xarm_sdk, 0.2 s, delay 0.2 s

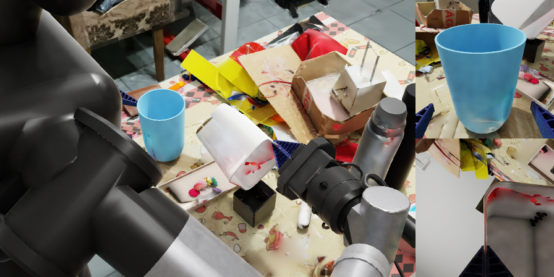R 411 -85 172, 25 92 -29, -79 2 -62, 3. L 268 216 92, 70 -70 -14, -71 -71 0, 103. Camera -103 -550 875, 42 56 -71, 80 -60 0
right.set_servo_cartesian([411.4, -85.3, 171.9, -115.4, 46.7, -34.2])
right.set_gripper_position(24)
left.set_servo_cartesian([268.3, 215.6, 91.6, -179.4, -82.0, -45.7])
left.set_gripper_position(844)

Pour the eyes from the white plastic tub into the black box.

right.set_servo_cartesian([414.0, -98.7, 168.5, -107.2, 51.0, -28.2])
right.set_gripper_position(0)
left.set_servo_cartesian([268.3, 216.4, 100.2, -178.2, -81.9, -46.9])
left.set_gripper_position(848)
